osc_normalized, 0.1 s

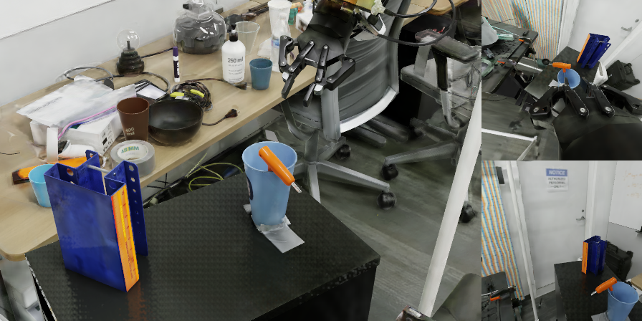R 541 -222 220, -15 82 -56, 95 27 13, 36. Camera 1 507 727, 55 -60 -58, -74 -67 0

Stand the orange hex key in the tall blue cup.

[0.000, 0.000, 0.000, 0.000, 0.000, 0.000, 0.19]
